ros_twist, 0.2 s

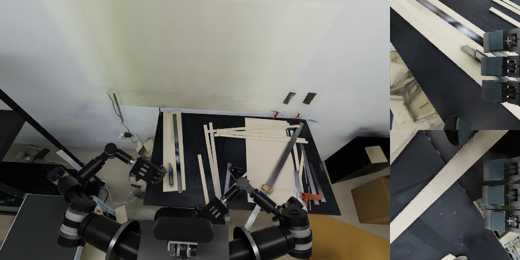R 163 -118 9, 46 13 -88, 18 -98 -5, 42, tips -111 -63 133, -109 -112 133, -85 -131 133, -62 -150 125. L 359 258 86, 49 7 -87, 16 -99 2, 43, tips -110 65 132, -108 113 133, -85 132 132, -62 152 125. Camera -87 -24 1340, 54 1 -84, 5 -100 2

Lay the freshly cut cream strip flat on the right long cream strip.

right_twist: {linear: {x: 0.008, y: 0.004, z: 0.003}, angular: {x: 0.00, y: 0.00, z: 0.00}}
right_gripper: {position: 0.042}
right_thumb: {thumb_x: 0.000, thumb_y: 0.000, thumb_z: 0.000}
right_index: {index_x: 0.000, index_y: 0.000, index_z: 0.000}
right_middle: {middle_x: 0.000, middle_y: 0.000, middle_z: 0.000}
right_ring: {ring_x: 0.000, ring_y: 0.000, ring_z: 0.000}
left_twist: {linear: {x: 0.000, y: 0.000, z: 0.000}, angular: {x: 0.00, y: 0.00, z: 0.00}}
left_gripper: {position: 0.042}
left_thumb: {thumb_x: 0.000, thumb_y: 0.000, thumb_z: 0.000}
left_index: {index_x: 0.000, index_y: 0.000, index_z: 0.000}
left_middle: {middle_x: 0.000, middle_y: 0.000, middle_z: 0.000}
left_ring: {ring_x: 0.000, ring_y: 0.000, ring_z: 0.000}
